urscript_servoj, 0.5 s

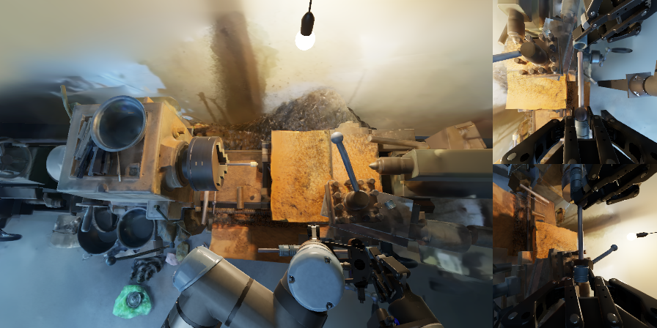R joints -106 -61 -131 -31 113 -95, 401 -397 368, 77 18 -61, 64 -11 76, 29. L joints -125 -108 -62 -97 83 59, 420 -252 384, -2 -13 -99, -100 9 0, 25. Camera 506 -167 1050, 24 11 -97, -7 -99 -13
servoj([-1.8515, -1.0570, -2.2839, -0.5345, 1.9651, -1.6562]) # right
rq_move(170) # right
servoj([-2.1868, -1.8792, -1.0783, -1.6886, 1.4519, 1.0364]) # left
rq_move(183) # left

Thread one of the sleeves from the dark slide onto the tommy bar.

servoj([-1.7106, -0.9925, -2.3133, -0.5334, 1.8579, -1.5577]) # right
rq_move(254) # right
rq_move(254) # left
